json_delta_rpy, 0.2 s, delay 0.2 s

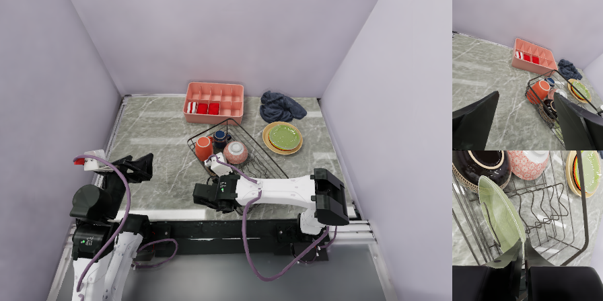R 165 -47 146, 77 -14 -63, 26 -82 50, 5. L 184 271 303, 99 -12 3, -12 -90 41, 86. Camera -126 10 857, 51 -2 -86, -1 -100 2

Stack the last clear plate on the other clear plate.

{"right": {"position": {"x": 6.7, "y": -8.0, "z": 27.4}, "rotation": {"roll": 2.8, "pitch": 1.5, "yaw": -0.2}, "grip": 0.00}}
